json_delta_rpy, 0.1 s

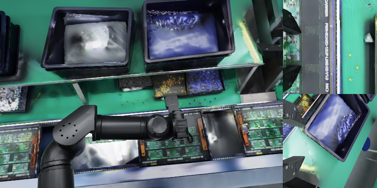R 522 -368 525, 62 30 -72, 54 -83 12, 68. L 341 -111 115, 0 0 -100, 0 -100 0, 72. Camera 217 40 997, 34 -3 -94, -10 -100 0

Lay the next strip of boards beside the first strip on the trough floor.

{"left": {"position": {"x": -0.1, "y": 0.4, "z": 0.0}, "rotation": {"roll": -0.2, "pitch": 0.1, "yaw": 0.1}, "grip": 0.51}}
